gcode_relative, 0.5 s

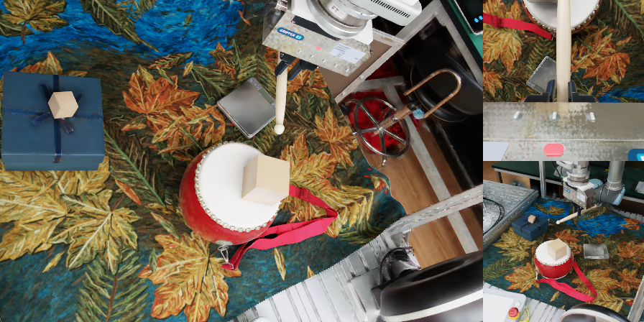R 527 72 262, -1 0 -100, -49 -87 0, 15. Camera 800 -370 761, -25 51 -83, 38 84 40

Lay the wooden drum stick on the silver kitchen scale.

G91 G1 X-14.1 Y36.6 Z-73.7 A0.0 B-0.1 C8.5 S0.0
